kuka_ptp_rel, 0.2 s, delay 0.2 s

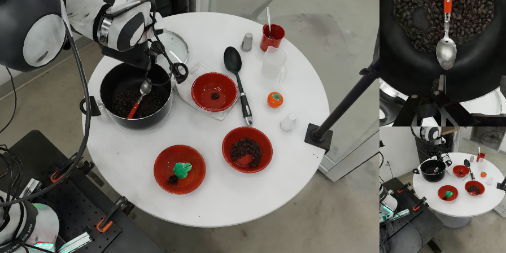R joints -4 34 18 -119 -5 152 -4, 558 175 138, -3 13 -99, -35 93 13, 71. Camera 181 -385 950, 35 30 -89, 65 -76 0

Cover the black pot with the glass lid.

PTP_REL {A1 1.99, A2 2.62, A3 -0.87, A4 6.30, A5 -0.70, A6 -3.40, A7 1.18}
GRIP(70.3)
